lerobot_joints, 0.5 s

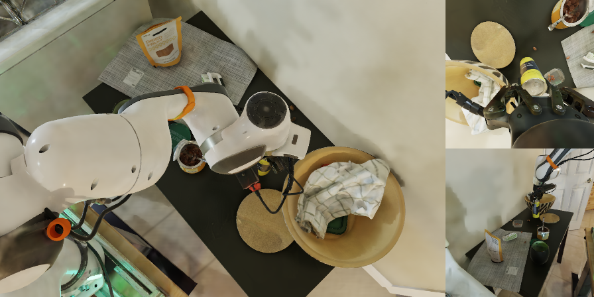R joints -22 9 -1 -129 1 147 -1, 532 -218 175, 13 -5 -99, 39 92 1, 58. Camera 242 -311 1104, 23 20 -95, 64 -77 0
{"j1.pos": -21.6, "j2.pos": 8.7, "j3.pos": -0.8, "j4.pos": -128.8, "j5.pos": 1.0, "j6.pos": 146.7, "j7.pos": -0.5, "grip.pos": 65}

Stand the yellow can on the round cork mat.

{"j1.pos": -23.9, "j2.pos": -0.4, "j3.pos": -3.5, "j4.pos": -141.1, "j5.pos": -0.2, "j6.pos": 151.9, "j7.pos": 1.4, "grip.pos": 19}
